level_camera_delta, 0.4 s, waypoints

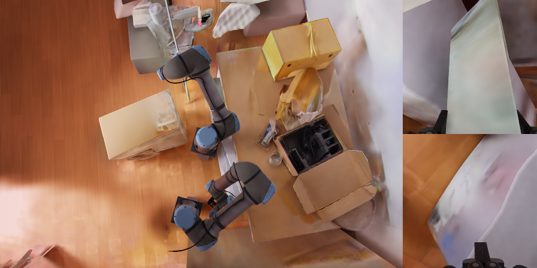R 178 2034 -126, 30 90 31, 56 -43 71, 1. L 43 1893 698, 73 51 -46, 36 -85 -38, 70. Camera 2498, 0 98 17, 100 0 0

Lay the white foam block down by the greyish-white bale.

R484610572510469498499 L542549501500502499460
